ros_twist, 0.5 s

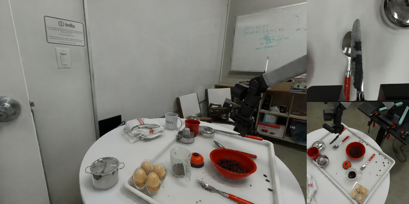R 433 -177 96, 31 5 -95, 20 -98 1, 11. Camera 347 613 424, 61 -75 -25, -77 -64 1

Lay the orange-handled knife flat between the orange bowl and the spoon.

twist: {linear: {x: -0.006, y: 0.089, z: -0.135}, angular: {x: 0.04, y: 0.08, z: -0.06}}
gripper: {position: 0.000}
